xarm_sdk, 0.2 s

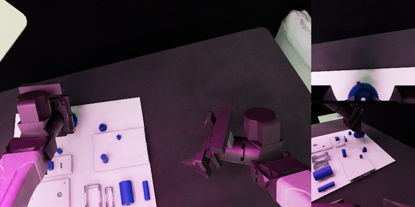R 335 -159 108, 56 72 -42, 79 -61 0, 73. L 531 137 66, 73 -16 -67, -21 -98 1, 30. Camera 158 -2 769, 44 -15 -89, -32 -95 1
right.set_servo_cartesian([334.8, -158.5, 107.9, 179.4, -65.4, 52.9])
right.set_gripper_position(842)
left.set_servo_cartesian([530.8, 137.1, 65.7, 179.2, -48.1, -11.5])
left.set_gripper_position(345)

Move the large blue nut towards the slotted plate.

right.set_servo_cartesian([334.9, -158.8, 108.0, 179.4, -65.4, 52.8])
right.set_gripper_position(850)
left.set_servo_cartesian([528.0, 156.2, 74.4, 179.6, -48.8, -9.9])
left.set_gripper_position(6)
